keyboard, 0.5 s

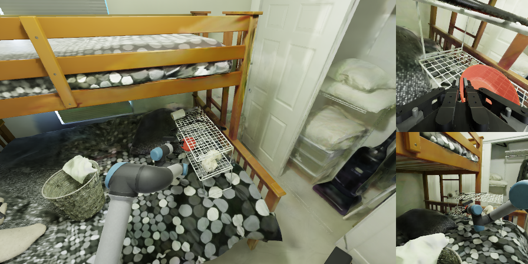R -127 829 977, 48 34 81, 87 -29 -39, 7. Camera 1075, 0 60 80, 100 0 0

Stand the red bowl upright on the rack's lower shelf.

> d16 f17 w19 k2 j1 z28
